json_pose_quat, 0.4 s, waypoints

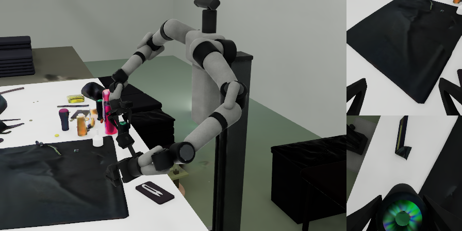R 374 -151 143, -17 45 -88, 94 35 0, 50. L 518 393 219, 45 -78 -43, -87 -50 0, 89. Base. Camera 734 1529 824, -32 -88 -34, -94 34 0
{"right": {"position": [0.374, -0.151, 0.143], "rotation": [0.206, -0.551, -0.796, -0.140], "gripper": 0.050}, "left": {"position": [0.518, 0.393, 0.219], "rotation": [0.268, 0.732, -0.424, 0.461], "gripper": 0.089}, "base": [0.000, 0.000, 0.000]}

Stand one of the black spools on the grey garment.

{"right": {"position": [0.478, -0.052, 0.136], "rotation": [0.187, -0.680, -0.688, -0.174], "gripper": 0.029}, "left": {"gripper": 0.090}}
